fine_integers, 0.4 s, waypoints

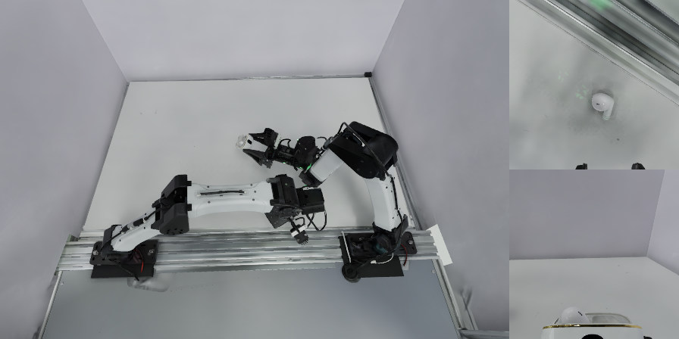R 306 0 156, 32 94 11, 94 -33 10, 54. L 96 -95 78, 25 -6 -97, -49 86 -18, 27. Camera -197 -12 876, 49 0 -87, -3 -100 -2
30636,33,15567,-13242,-10485,-15844,5426,9575,-9463,7760,-7659,28002,-1818,2735

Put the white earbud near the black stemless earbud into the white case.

30643,34,15530,-13267,-10508,-15841,4356,8895,-10370,7162,-6412,28450,-1959,2760
